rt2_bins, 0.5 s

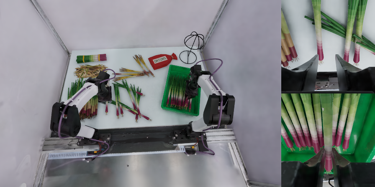R 242 -313 76, 13 0 -99, -29 -95 -4, 13. L 231 224 78, 18 -3 -98, 5 -100 4, 34. Camera -169 13 963, 45 -1 -89, -5 -100 -1

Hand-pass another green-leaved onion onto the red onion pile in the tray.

0 128 128 119 129 129 128 223 128 128 128 128 128 128 156
